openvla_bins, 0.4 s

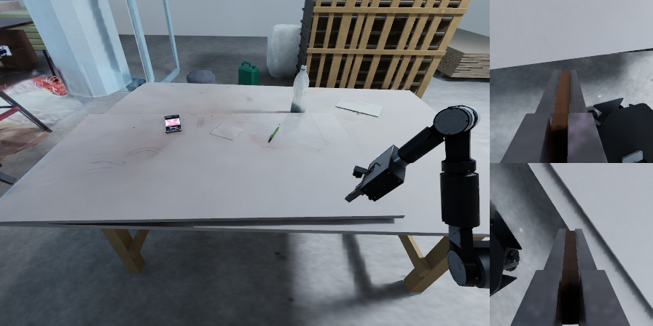R 301 98 664, -38 62 68, 55 -44 71, 0. L -621 44 612, 40 51 76, 92 -24 -32, 0. Base. Head 0 39. Camera 621, 0 -78 -63

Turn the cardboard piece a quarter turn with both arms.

128 128 128 128 128 128 0 128 128 128 128 128 128 0 142 128 127 128 128
